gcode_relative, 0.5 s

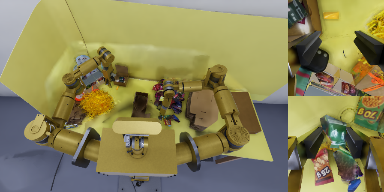R 303 -172 13, 2 0 -100, 88 -48 2, 39. L 564 257 77, 0 0 -100, -96 28 0, 57. Camera -174 -20 1198, 49 0 -87, 2 -100 1

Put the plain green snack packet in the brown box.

T1 G91 G1 X2.2 Y-1.2 Z3.6 A0.0 B0.2 C-0.1 S32.8
T2 G91 G1 X0.0 Y0.0 Z0.0 A0.0 B0.0 C0.0 S55.9
